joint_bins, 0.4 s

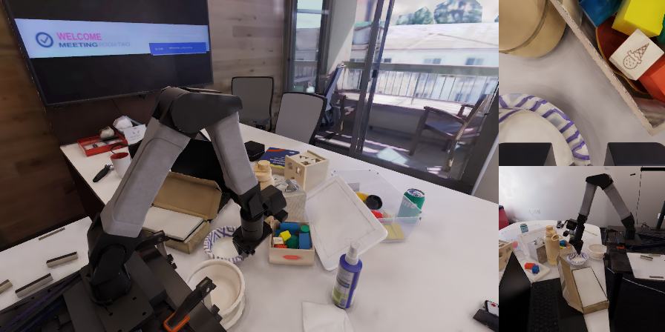R joints -11 128 53 -3 -17 -9, 317 -15 37, 26 25 -93, 3 -97 -25, 9. Camera -31 -405 592, 63 64 -44, 70 -71 -2

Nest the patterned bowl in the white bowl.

107 80 121 69 114 56 19
